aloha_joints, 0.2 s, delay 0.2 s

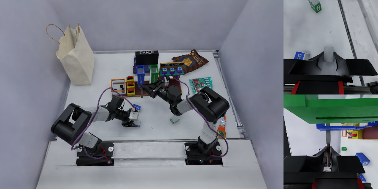R joints 36 107 35 73 -12 90, 328 28 173, 66 75 0, -1 1 -100, 12. L joints -30 84 23 1 54 54, 154 76 32, -15 -85 -50, -98 18 0, 32. Camera -171 40 954, 49 0 -87, -1 -100 0
[-0.528, 1.464, 0.405, 0.024, 0.947, 0.942, 0.39, 0.631, 1.864, 0.603, 1.270, -0.216, 1.571, 0.15]

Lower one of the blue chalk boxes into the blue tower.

[-0.508, 1.328, 0.476, -0.161, 0.913, 0.874, 0.23, 0.631, 1.864, 0.603, 1.270, -0.216, 1.571, 0.00]
